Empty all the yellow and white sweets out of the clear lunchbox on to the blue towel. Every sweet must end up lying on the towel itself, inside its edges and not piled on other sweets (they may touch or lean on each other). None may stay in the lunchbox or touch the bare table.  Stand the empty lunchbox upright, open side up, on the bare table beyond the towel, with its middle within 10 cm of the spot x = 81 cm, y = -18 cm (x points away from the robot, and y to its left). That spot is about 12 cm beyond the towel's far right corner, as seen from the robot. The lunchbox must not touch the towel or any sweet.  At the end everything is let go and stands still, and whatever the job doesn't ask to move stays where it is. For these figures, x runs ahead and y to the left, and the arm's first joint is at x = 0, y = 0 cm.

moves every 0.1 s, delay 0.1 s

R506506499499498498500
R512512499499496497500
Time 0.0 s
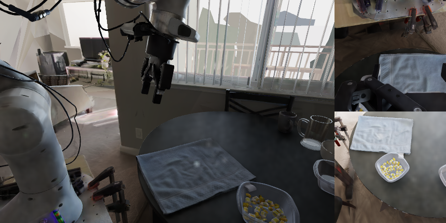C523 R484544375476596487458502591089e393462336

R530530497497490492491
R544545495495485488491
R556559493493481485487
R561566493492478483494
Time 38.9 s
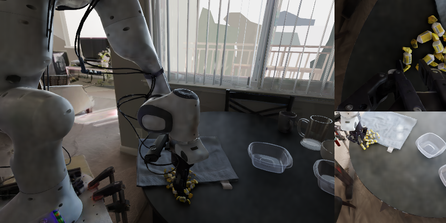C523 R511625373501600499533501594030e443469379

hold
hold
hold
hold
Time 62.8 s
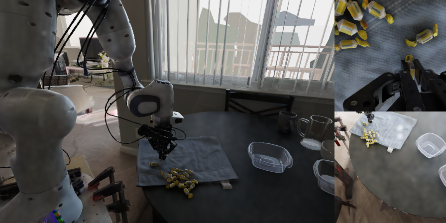C523 R493630425499600500411500545014e437473392

R500509499
R500509499500500499514
R501507500500500499513
R501504500500500500513
hold
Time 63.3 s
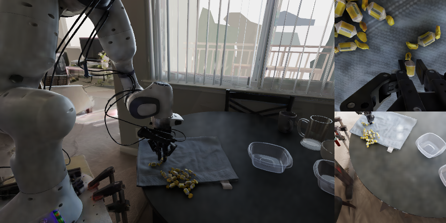C523 R493633425500600499410501545027e438474393

hold
hold
hold
hold
hold
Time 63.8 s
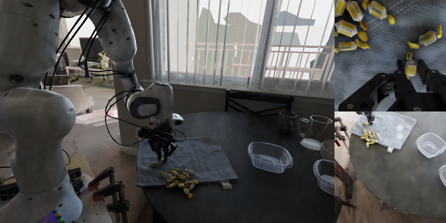C523 R493633425500600499411501545027e438474393

hold
hold
R499491501
R499483501
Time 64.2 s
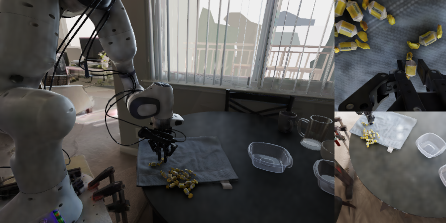C523 R493633425500600499411500545027e437474393

R503467491500509500500
R506453481500518501500
R510457465500534501500
R510467452501545502500
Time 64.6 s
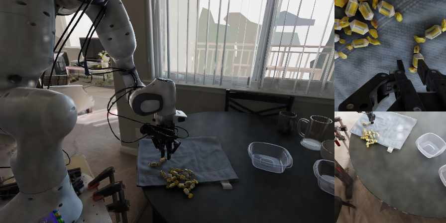C523 R499625422502600499418502557027e436471389

R510480443501552502500
R510488440501554502500
R511492442501556502500
R512493445501557502500
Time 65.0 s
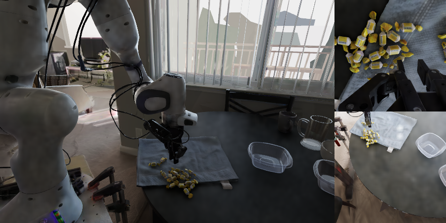C523 R507621405502600499457502590027e436468382

R511497452502553502500
R510501457502550502500
R504509471502536502500
R500516481500524502500e514507506
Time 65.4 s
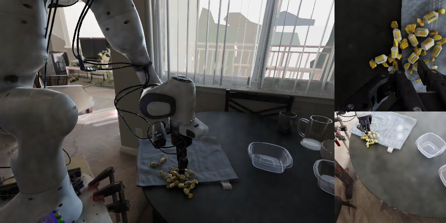C523 R512620391502600500504500600027e438468380

R497515491499513502500e511506506
R497510497499507502500
R500505500499505500500
R501501501499504499500
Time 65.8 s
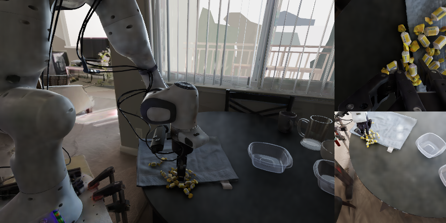C523 R511624388499600500513500599027e441469381

R501500501500503499500
R501500501500503499500
hold
hold
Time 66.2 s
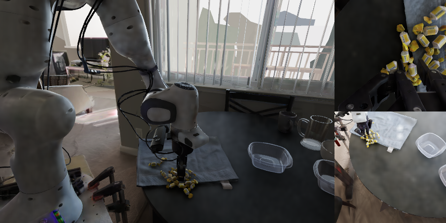C523 R512624389500600500515500599027e441469381

hold
hold
hold
hold
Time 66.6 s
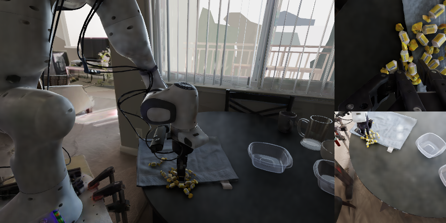C523 R512624389500600500516500599027e441469381

R499503499500498500500
R499506500500497500500
R499509499499496500500
R499511499499494500500
R500510499500494500500
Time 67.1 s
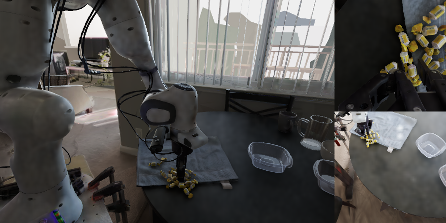C523 R511625389500600500514500599027e442470382

R501510499500494500500
R503510499500495500500
R504510499500495500500
R504511500500495500500
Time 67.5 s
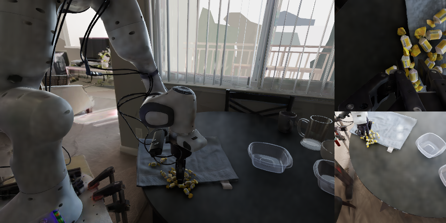C523 R511628389500600499511501599027e444471384

R503510500500495500500
R503510500500495500500
R503511499500496500500
R503511499500497500500
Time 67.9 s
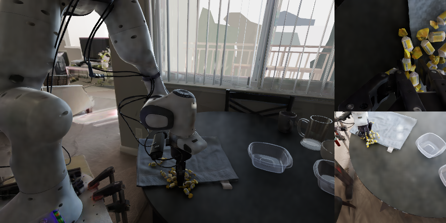C523 R510631389500600499509501600027e446473385

R504511499500497500500
R504510499500497500500
R504507500500497500500
R504505500
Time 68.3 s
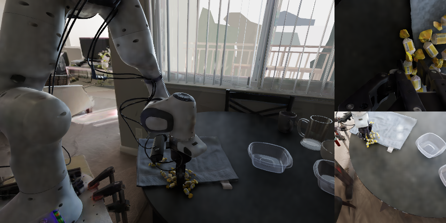C523 R511633389500600499509501600027e448474387

R503503500
R503501500
R503501500
R503501500
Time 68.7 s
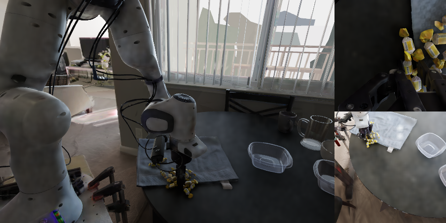C523 R511634389500600499509501600027e448475387

R502501500
hold
hold
hold
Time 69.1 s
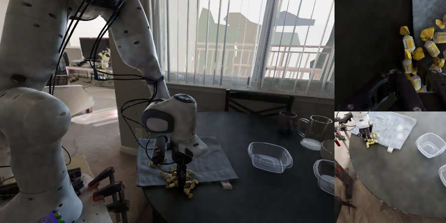C523 R511634389500600499507501600027e448475387

hold
R500500500500500500473
R500500500500500500473
R499500499500500500477
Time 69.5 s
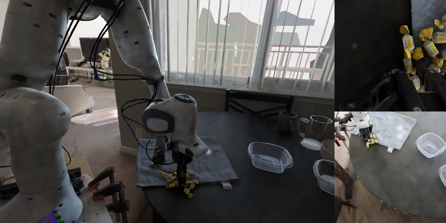C523 R512634389500600499506501600014e448475388

R498501498500500500487
R498501498500500500487
R498501498500500500487
R498501498
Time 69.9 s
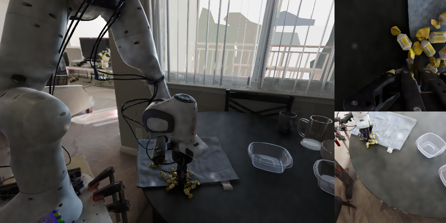C523 R512634389500600500506500600013e448475388

R498500498
R498500498
R498500498
R498495498
R498489498
R503474501
R507459504500499501490
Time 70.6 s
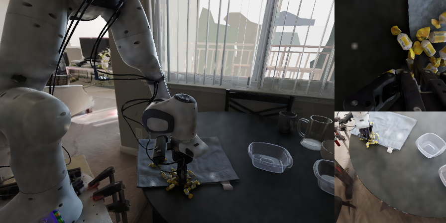C523 R514632388501600498505502600013e447474387

R522461518501496501490
R535468532502493502490
R545480543502490503490
R551489547500489503490
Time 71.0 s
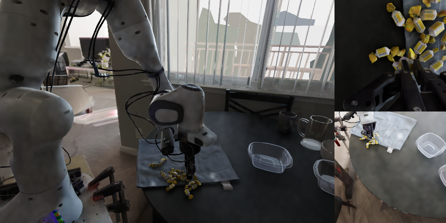C523 R522624395502600501499499600013e446473387

R541497555498487502490
R530502562497486502490
R513506567497486502490
R503507569497486502490
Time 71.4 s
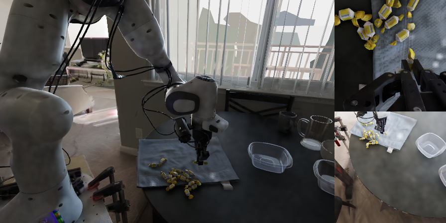C523 R533623412502600503487498599013e448478392

R499516553496490502490
R498524536496493502490
R500525517496497502490e512519514
R502522506497500501490e513516509
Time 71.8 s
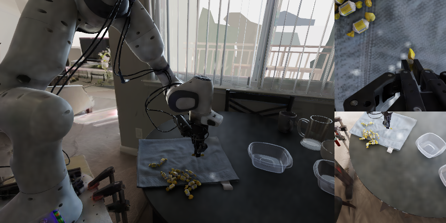C523 R532629427501600501476499597013e450484398

R504512501
R506503500
R505497502
R503497502
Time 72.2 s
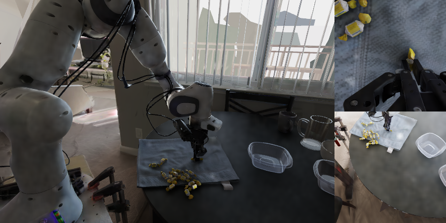C523 R532632426499600501477499597013e452487400

R502497502
R502497502
R502497501
R501498500
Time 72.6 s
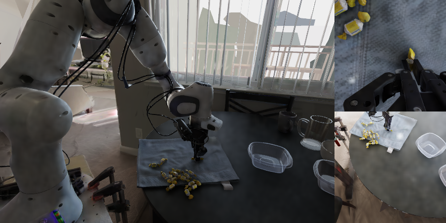C523 R532632427500600500477500597013e452487400

hold
hold
hold
hold
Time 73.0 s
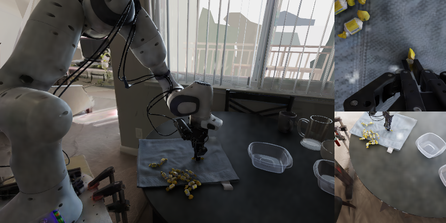C523 R533632427500600500478501597013e452487400

hold
hold
R499499500500499501515
R499499500500499501515
R499499500500499501515
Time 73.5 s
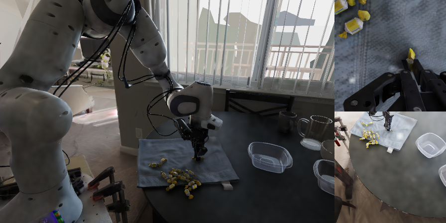C523 R533632427500600499477501597025e452487400

R499499501500500501506
hold
hold
hold
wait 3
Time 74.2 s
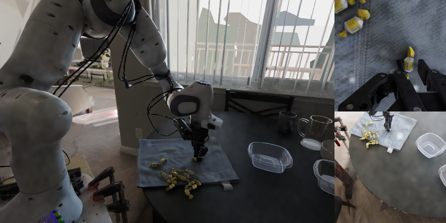C523 R533632427500600500477501597028e452487400

hold
R499491499
R500483499
R498470489500490500500
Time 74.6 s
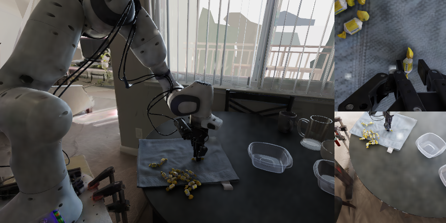C523 R533631427499600499477500597028e452485399

R495459479500481500500
R488465465500467500500
R480475453501457500500
R475486445501450501500
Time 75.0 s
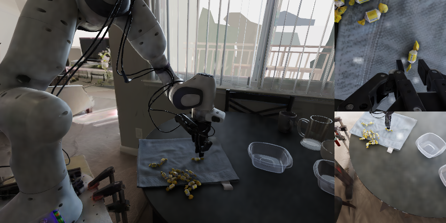C523 R533622421500600498454501589028e450480393

R475493442502447500500
R477496444502446499500
R478496447503445498500
R479495449503445498500
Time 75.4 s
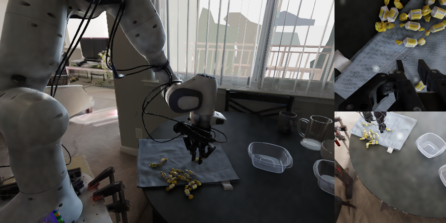C523 R528621404497600498416499554028e450473382

R479495450503444498500
R480494449503444498500
R480495449503445497500
R482499453503449497500
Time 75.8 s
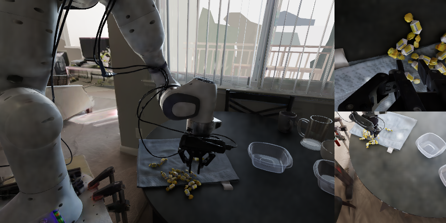C523 R523621388497600498400497502028e449469373

R483503457503453497500
R487509471502466497500
R491514483502477497500
R495511493501487497500
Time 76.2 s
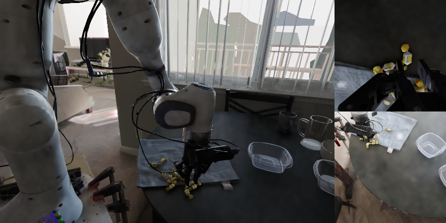C523 R519622378497600499406497465028e449467367

R498508498501493497500
R500506499501496497500
R501505498501498497500
R502505497501498497500
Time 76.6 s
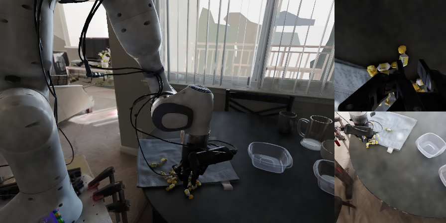C523 R518623378497600499409497460028e450468367

R502505497501499497500
R501505498
R500504499
R500502500
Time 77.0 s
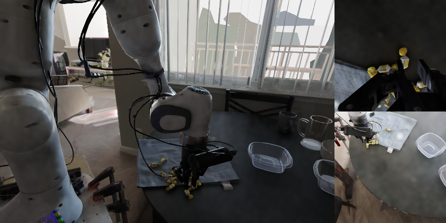C523 R518624377499600500409499459028e450468367

hold
hold
hold
hold
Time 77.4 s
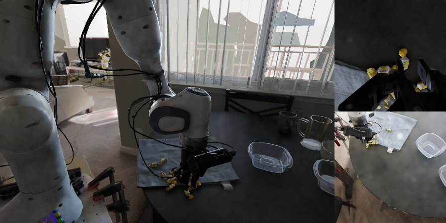C523 R518625377500600500409500459028e451468368

R501504501500499500500
R502510502500497500500
R503517502500496500500
R503523501499495500500
R504525500499496500500
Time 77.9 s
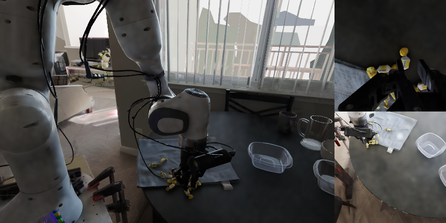C523 R517628378500600500410500456028e453470369

R506526500
R507521500
R507516500
R507510501500500500472
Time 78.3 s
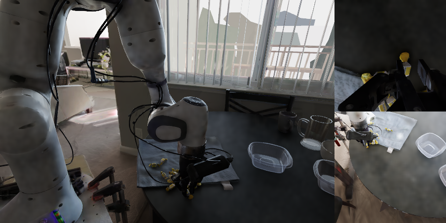C523 R517634377500600500411500454026e457473371

R506506502500500500472
R506503502500500500476
R505502502500500500485
R505502502500500500485
